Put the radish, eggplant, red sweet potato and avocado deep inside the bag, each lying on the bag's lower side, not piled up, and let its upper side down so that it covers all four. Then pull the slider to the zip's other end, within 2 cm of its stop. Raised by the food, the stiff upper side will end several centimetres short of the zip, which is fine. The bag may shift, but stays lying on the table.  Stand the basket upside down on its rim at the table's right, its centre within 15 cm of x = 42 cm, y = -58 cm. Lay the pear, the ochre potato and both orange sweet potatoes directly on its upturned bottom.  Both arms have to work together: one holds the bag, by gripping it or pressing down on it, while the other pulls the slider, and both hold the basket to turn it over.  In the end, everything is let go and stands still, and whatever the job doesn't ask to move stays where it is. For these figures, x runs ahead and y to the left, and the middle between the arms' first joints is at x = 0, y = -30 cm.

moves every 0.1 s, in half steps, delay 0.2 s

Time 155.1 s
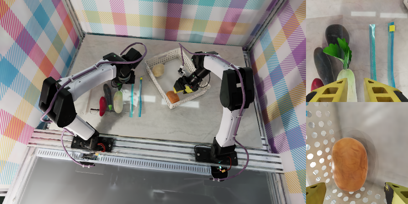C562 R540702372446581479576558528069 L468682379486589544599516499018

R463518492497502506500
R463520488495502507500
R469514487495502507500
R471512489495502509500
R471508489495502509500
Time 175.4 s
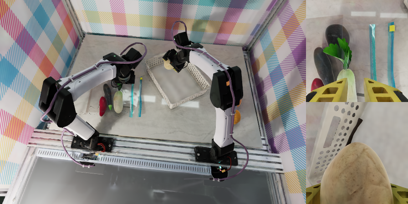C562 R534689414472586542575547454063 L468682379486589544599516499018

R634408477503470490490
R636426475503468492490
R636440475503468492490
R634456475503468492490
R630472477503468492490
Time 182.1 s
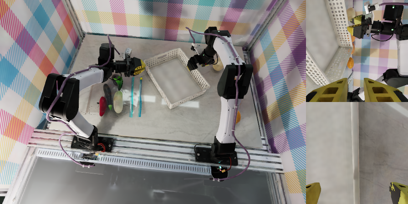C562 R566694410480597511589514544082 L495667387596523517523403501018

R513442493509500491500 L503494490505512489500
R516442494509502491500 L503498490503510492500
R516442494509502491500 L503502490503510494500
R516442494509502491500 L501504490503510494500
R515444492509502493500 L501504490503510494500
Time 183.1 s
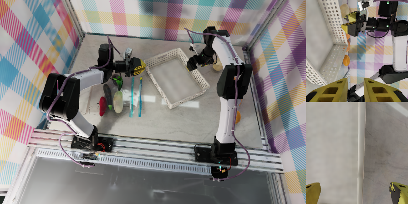C562 R566694409481597511588513545082 L495665386597519515519402499018

R515448492509502493500 L501504492502508496500
R515448492509502493500 L501506492502508496500
R515448492507502493500 L501506492502508496500
R515450492507502491500 L501504492502508496500
R515450492507502491500 L501504492502508496500
R516450494507502491500 L501506492502508496500
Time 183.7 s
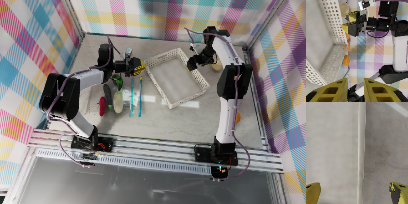C562 R566693409481597511588513545082 L495665386597519515519402499018

R516450494509502491500 L501504492502508496500
R514450495509502493500 L501504492502508496500
R516452494507502493500 L501506492502508496500
R516452494507502493500 L501506492502508496500
R516452494507502491500 L501504492502508496500
R516452494509502491500 L501504492502508496500
R516452494509502491500 L501504492502508496500
R516452494507502491500 L501506492502508496500
R513468493501502492466 L501506492502508496500
R513482491495502490466 L501504492502508496500
R511500491491502491482 L501502494504508496500
R511522489487502489500 L501502494504508496500
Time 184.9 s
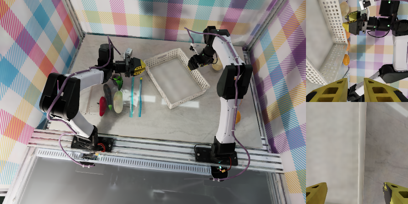C562 R566692409481597511588512546049 L495665386597519514519402500018

R513528485485502489500 L501502494504506496500
R513528485487502489500 L501502494504506496500
R515520487491502491500 L501502494504506496500
R515518489495502490500 L502502496504506496500
R513518489495502490500 L500502496502506496500
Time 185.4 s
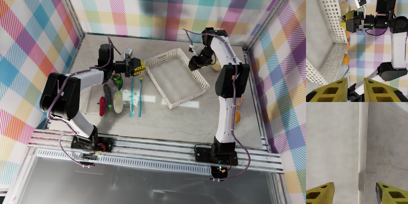C562 R566696409481598507588514545049 L495666386597518514519402499018

R513520491495502492500 L501502494502506498500
R514514497499502492500 L501502494502506498500
R514518499499502492500 L501502494502506498500
R514520499499502492500 L501502494502506498500
R514518499501502492500 L501502494502506498500
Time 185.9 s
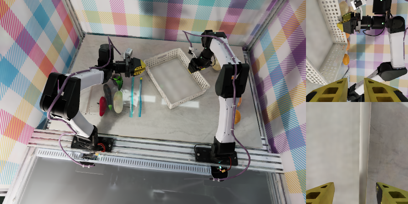C562 R566700407482598504588515545049 L495666386597518514519402499018

R514516499501502492500 L501502494502506498500
R514508499501502492500 L501502494502506498500
R514496503501502492500
R514494501501502492500
R514494501501502492500
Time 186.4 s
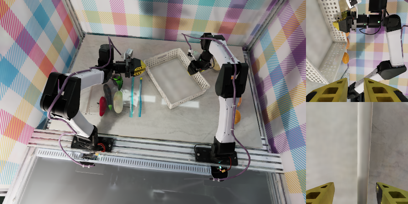C562 R566703407482598504588515545049 L495666385598518512518402500018

R514494501501502492500
R514494501501502492500
R514494501501502492500
R512494501501502492500
R510494501501502494500
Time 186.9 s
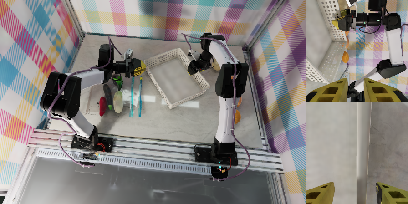C562 R566703407482598504588514545049 L495666385598517511517402498018

R506494499
R504492500
R502492500
R502492500
R502492500
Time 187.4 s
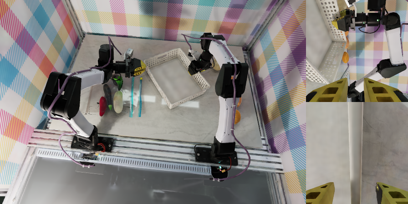C562 R567703407485599504589512545049 L495666385598517511517402498018

R502492500
R502492500
R502492500
R502492500
R502492500
R502492500
R502492500
R500492500
R500492500
R500492500
R500492500
R500492500500502500460 L498500502500498500540
R500492500500502500460 L500500500500498500540
R500492500500502500473 L500500500500500500540
R500494500500502500493 L500498502500500500540
R500492500 L500496502500500500533
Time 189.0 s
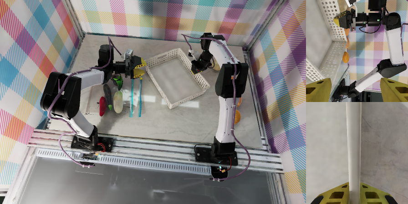C562 R567703407485599504589512545006 L495666385598517511518402498067

R500494500 L500496502500500500513
R500494500 L500496502
R500492500 L500496502
R500492500 L500496502
R500492500 L500496502
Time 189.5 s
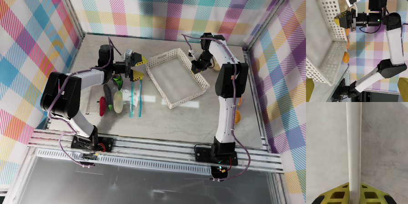C562 R567703407485599504589512545006 L495666385598517511518402498099

R500492500 L502496502
R500492500 L502496502
R500492500 L502496502
R500494500 L502496502
R500494500 L502496502
R500496500 L502496502
R503478492502506500496 L502496502
R506460483504510500496 L500494502
R517450464503518510496 L500494502
R525442445502526518496 L500494500
R524452441501528528496
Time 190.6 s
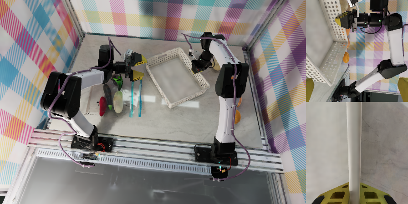C562 R568701406486599504590511542006 L495666385598517511518402499099

R521466452502530538496
R508478461505528548496 L514510503
R495484466505524552496 L527522505
R486478475509520549496 L537534508
R480472482511518547496 L547536508
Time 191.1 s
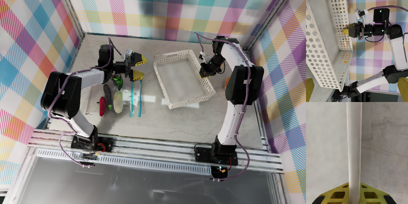C562 R576698393475597503594524523005 L495668386598518511518402500099

R477470488514514541496 L543528508506496497500
R477470492514512537496 L535524509506492497500
R478472496513508533496 L525516508506490497500
R480474500513506529496 L518516504504490500500
R480474500513504527496 L514516501502492500500
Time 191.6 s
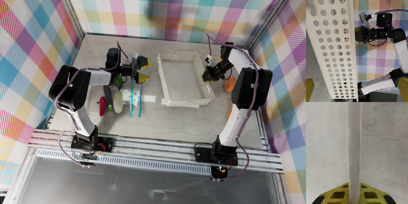C562 R576697388462592506592537514005 L502674387598517509517401498099

R480474500512504525496 L510518499500492500500
R480474502512502521496 L508518499498494502500
R480474504512502521496 L506518497496494502500
R482474506510502519496 L506516497496494502500
R482476504510502519496 L506516497496494502500
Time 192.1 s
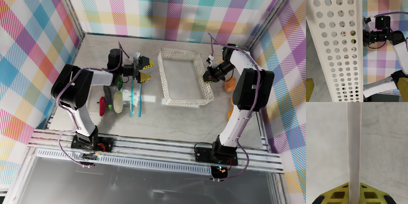C562 R576697388459591507591540512005 L504674387598516510517401496099

R482476504510500519496 L506516497496494502500
R482476504510500519496 L506516497496494502500
R482476504510500519496 L506516497496494502500
R482476504510500519496 L504514498496494500500
R482476504510500519496 L500510498
R482476504510500519496
R484478504510500517496
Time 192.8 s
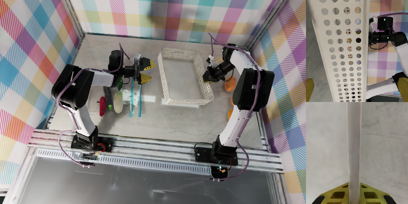C562 R576697388458590507590541512005 L504676386598517511518402499099

R484480504509500513496
R486488503507498509496
R488494503505498508496
R488498501503498508496
R488498501503498508496
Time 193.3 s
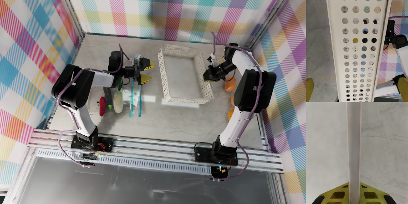C562 R575694388455588511589544513005 L504676387598517512517402499099

R488498501503498508496
R490498501503498508496
R490498501503498508496
R490496501503498506496
R490498501503498506496
R490498501503498506496
R490498501503498506496
R490498501503498506496
R490498501503498506496
R492496501503498506496
R494496503
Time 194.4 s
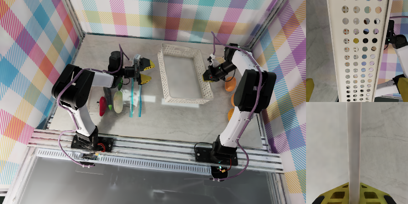C562 R575695388453588511588545513005 L504676387598517512517401499099

R496496502
R496496500
hold
L514500503
L529500505502500498500
